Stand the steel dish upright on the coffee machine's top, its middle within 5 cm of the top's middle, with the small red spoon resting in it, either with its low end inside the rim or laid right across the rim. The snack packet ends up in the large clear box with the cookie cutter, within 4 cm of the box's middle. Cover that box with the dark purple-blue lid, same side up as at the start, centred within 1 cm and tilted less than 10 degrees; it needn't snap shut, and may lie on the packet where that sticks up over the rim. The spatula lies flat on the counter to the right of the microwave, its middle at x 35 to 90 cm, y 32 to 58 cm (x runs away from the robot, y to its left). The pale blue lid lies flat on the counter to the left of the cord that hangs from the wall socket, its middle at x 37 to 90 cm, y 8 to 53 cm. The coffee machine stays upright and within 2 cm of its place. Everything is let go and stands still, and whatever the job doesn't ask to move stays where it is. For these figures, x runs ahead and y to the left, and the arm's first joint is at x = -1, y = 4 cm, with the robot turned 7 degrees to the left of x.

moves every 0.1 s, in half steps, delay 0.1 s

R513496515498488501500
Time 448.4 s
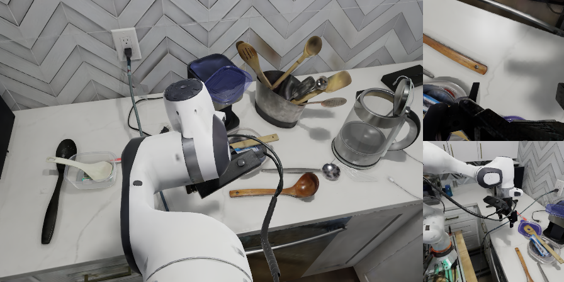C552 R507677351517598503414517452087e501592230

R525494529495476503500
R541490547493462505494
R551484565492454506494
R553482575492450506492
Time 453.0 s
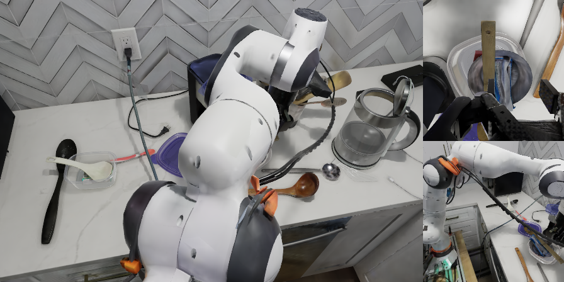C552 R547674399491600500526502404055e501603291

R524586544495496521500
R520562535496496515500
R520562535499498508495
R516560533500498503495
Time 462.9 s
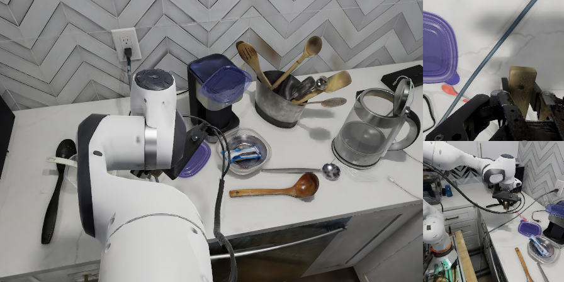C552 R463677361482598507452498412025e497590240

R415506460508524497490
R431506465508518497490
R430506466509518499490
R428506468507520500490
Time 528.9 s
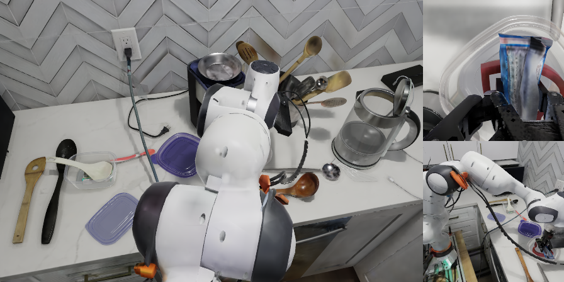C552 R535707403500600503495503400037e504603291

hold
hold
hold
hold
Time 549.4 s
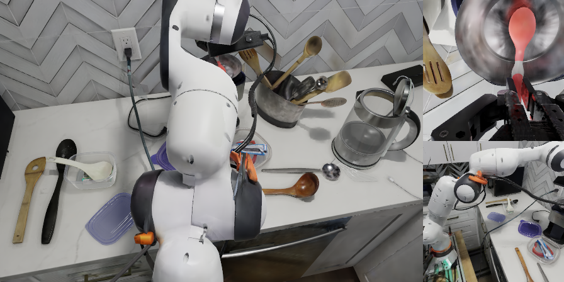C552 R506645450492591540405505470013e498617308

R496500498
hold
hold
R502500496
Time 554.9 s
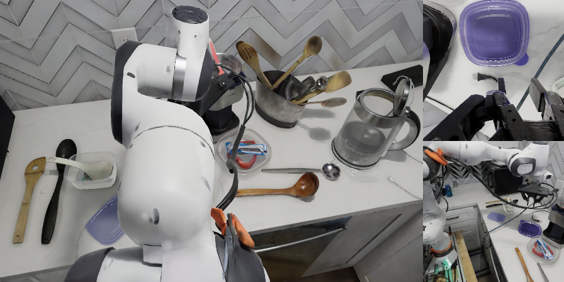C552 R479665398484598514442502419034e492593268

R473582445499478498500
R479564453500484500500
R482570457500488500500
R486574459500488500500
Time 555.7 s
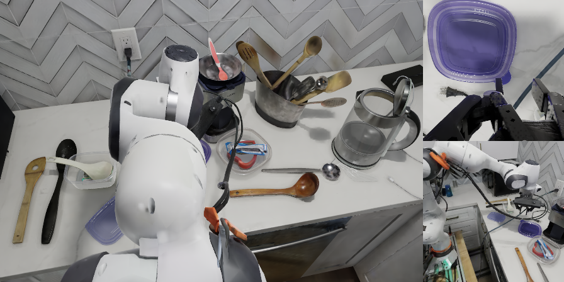C552 R473685390483598508455499411039e491592268

R497556482
R498550484
R500544486
R500538486
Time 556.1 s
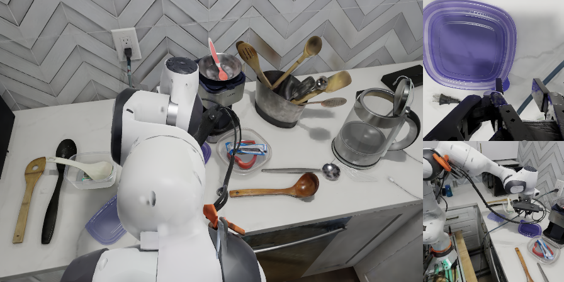C552 R473691389483598508456499410039e491593269

R498532487
R498530487
R497530485
R497530485
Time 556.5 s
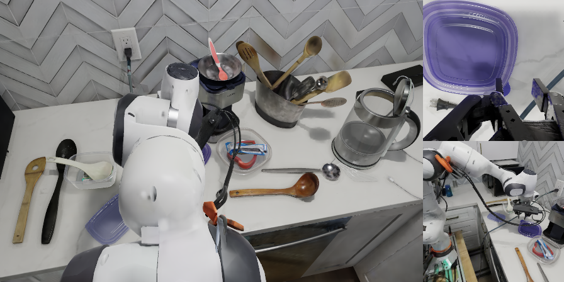C552 R473695389483598508456499410039e491593270

R498524487
R500518486
R500514486
R500510486
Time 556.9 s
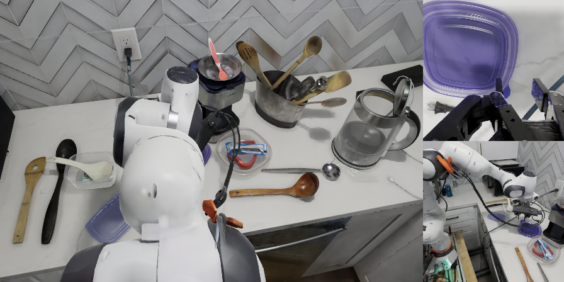C552 R473697389483598507456499410039e491593271

R500510486
R500510486
R500508486
R499504488
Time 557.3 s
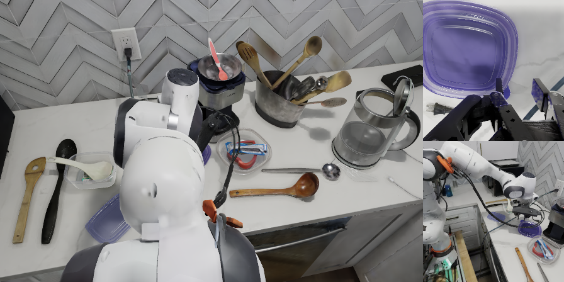C552 R473698389483598508456499410039e491593271

R500498490
R501494494
R502492496
R502494499
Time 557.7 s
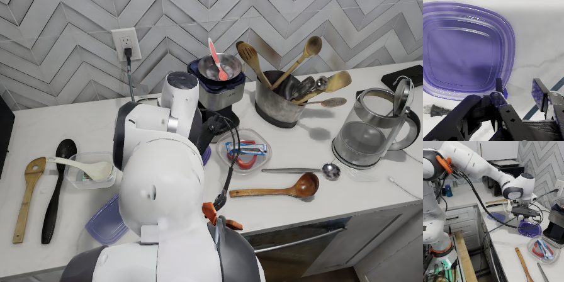C552 R472699388483598508456500410039e491593270

hold
hold
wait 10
R493526505500506500500
R489548508500514500500
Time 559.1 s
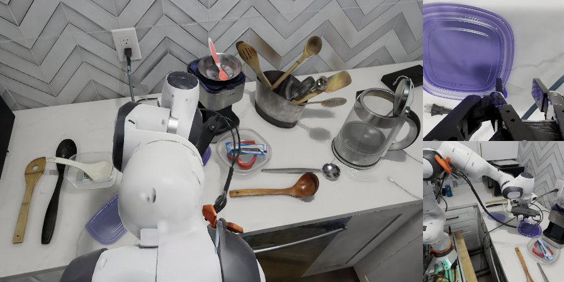C552 R473698387483598508456500410039e491593269

R485566510500518500500
R483570510500520500500
R484562509502518499500
R487544509502514499500
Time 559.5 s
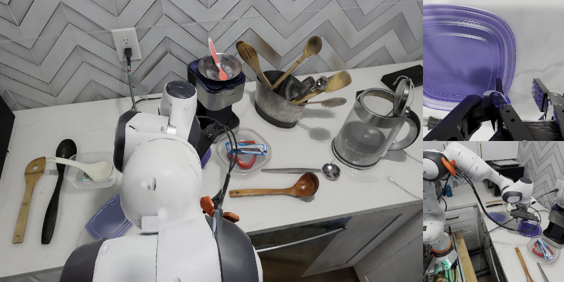C552 R471707388483598508451499413039e490594273

R489532508502512499500
R490524507502508499500
R492520506503508500500
R493520505503506500500
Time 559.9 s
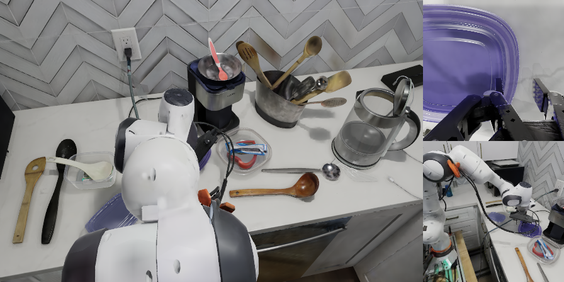C552 R470713389483598508448499415039e490595277

R493520505503506500500
R491520504503506500500
R491520504503506500500
R491514504
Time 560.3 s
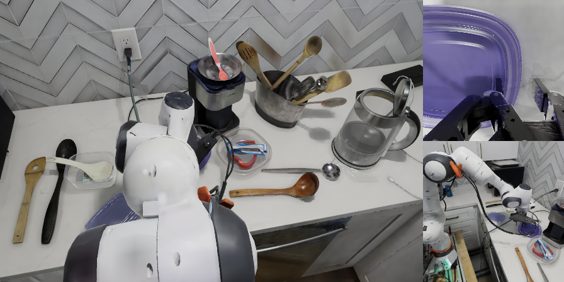C552 R470715389483598509447499415039e490596278

R492508503
R494502502
R494500502
R494500502
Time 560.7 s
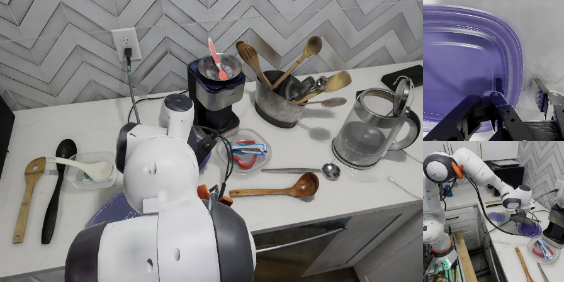C552 R469717389483598509447499415039e489596279

R496500501
hold
hold
R504498499
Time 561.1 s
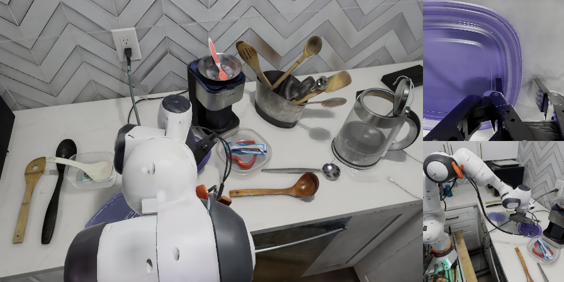C552 R468717390483598510446499416039e489596279

R504498499
R503498498
hold
hold
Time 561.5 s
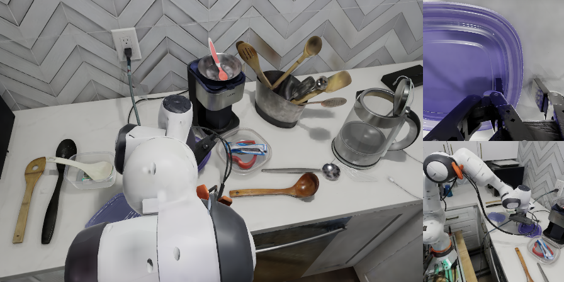C552 R469717390483598510445499416039e489596279

hold
R500498497500498497461
R500498497500498497461
R500498497500498497464
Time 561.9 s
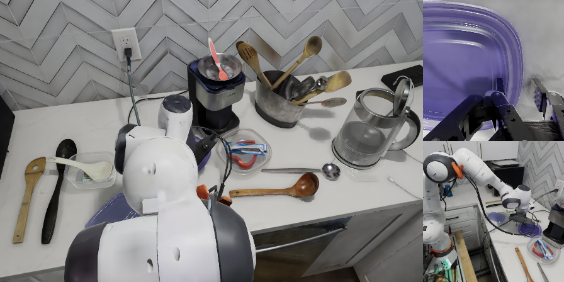C552 R468717390483598510445499416031e489596279

R503500498499498498474
R503500498499500498479
R504500499499500498479
R504500499499500498479
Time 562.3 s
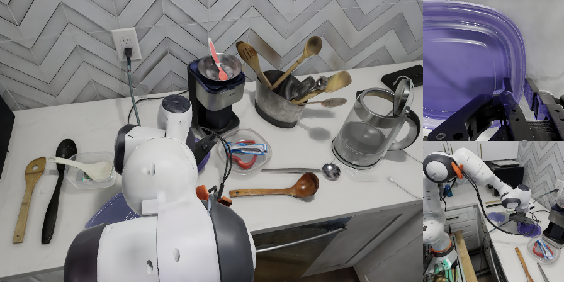C552 R468717390483598510445500416021e489596279

R502500499
hold
hold
hold
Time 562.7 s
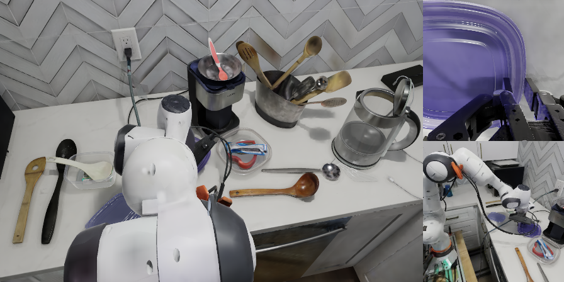C552 R469717390484598510446500416021e489596279

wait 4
R504476485
R506452471
R518430460
R527414452503504500490
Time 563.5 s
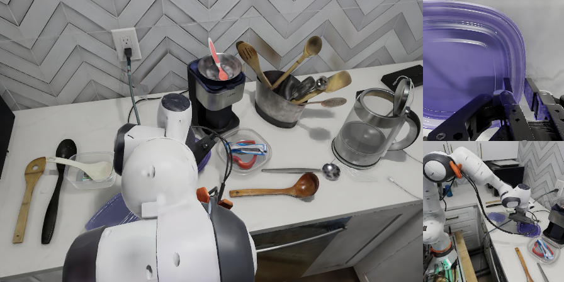C552 R469714388484598509445499416021e490595276

R556408444503512500490
R578408440503518500490
R599412442502522499490
R611418449502526499490
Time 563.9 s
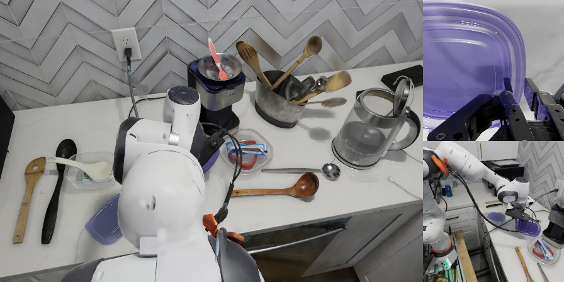C552 R477702381485598510441499420021e491592264

R607436471503526500490
R597454492503524500490
R586468508503522500490
R577486529502520499490
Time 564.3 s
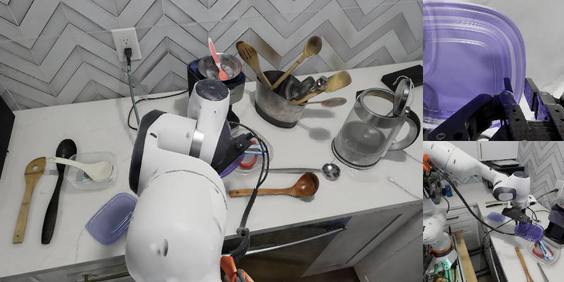C552 R492693376486598512431500427020e493590255

R572494547500518500490
R566498561500516500490
R549500559500512500490
R543504560500510500490
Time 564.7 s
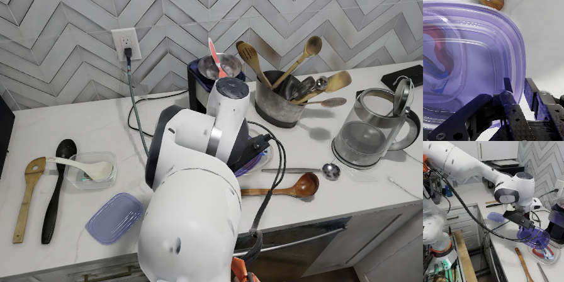C552 R505691379488598514424500435020e495590256

R536504558500508500490
R532502556501508502490
R530502552501506502490
R526502548
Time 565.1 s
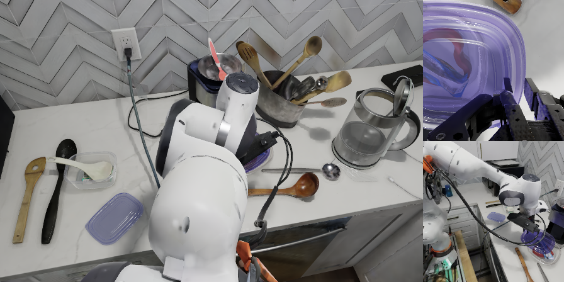C552 R509692383489598515421500439020e495591261

R522500545501504502490
R518500543
R516500540501504502490
R515500538
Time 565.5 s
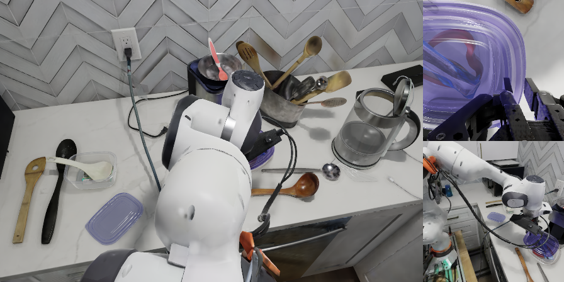C552 R513692386489598515419500441020e496592264

R514500537
R510498535
R506498530
R502498528
